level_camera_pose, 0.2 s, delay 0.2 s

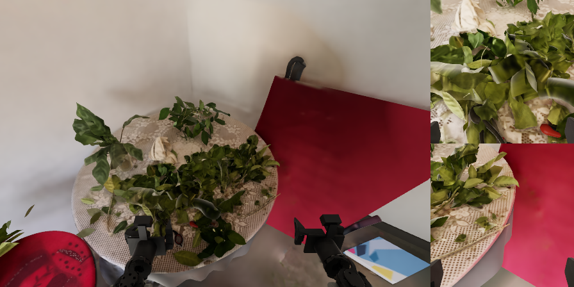R 314 613 296, 1 34 94, 100 -1 0, 89. L -190 619 290, -1 37 93, 100 0 1, 89. Base. Head 0 42. Camera 858, 0 67 74, 100 -1 0
R579653324501534594600499500089 L452655323499537593600500501089 B500500500 E500500

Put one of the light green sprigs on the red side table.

B519495485
